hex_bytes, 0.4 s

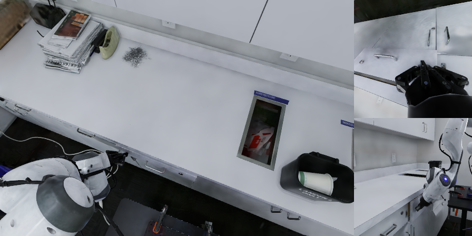R -267 986 266, 50 75 43, -81 23 54, 0. Camera 867, 0 90 43, 100 1 0

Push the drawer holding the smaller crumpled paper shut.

7668278797F97F87F9FFB
